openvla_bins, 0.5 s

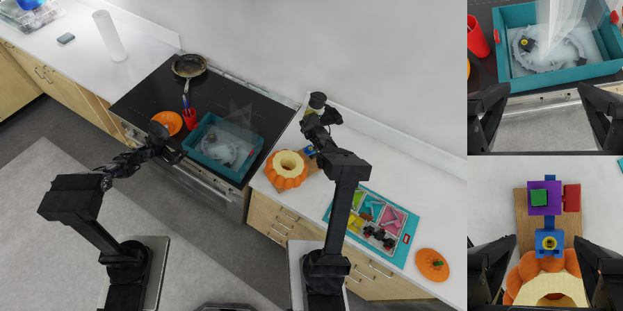R 346 -53 1092, 34 34 88, 43 78 -47, 66. L -214 -35 987, 54 -20 82, 74 58 -34, 78. Camera 1082, 1 -51 -86

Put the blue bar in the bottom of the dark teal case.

123 133 128 131 132 126 213 128 128 128 128 128 128 255
